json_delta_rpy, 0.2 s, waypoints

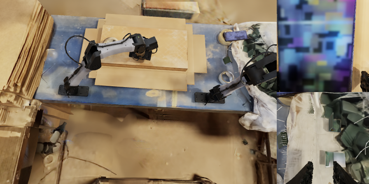R 229 -754 166, 61 0 -79, -1 -100 -1, 26. L 252 22 64, 32 -2 -95, -13 -99 -2, 94. Camera -285 22 996, 29 0 -96, 5 -100 1

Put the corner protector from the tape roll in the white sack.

{"right": {"position": {"x": -0.2, "y": -0.7, "z": 0.1}, "rotation": {"roll": 0.2, "pitch": 0.0, "yaw": 0.2}, "grip": 0.28}, "left": {"position": {"x": -1.9, "y": -0.2, "z": -1.9}, "rotation": {"roll": -0.4, "pitch": 1.3, "yaw": -0.7}, "grip": 1.00}}
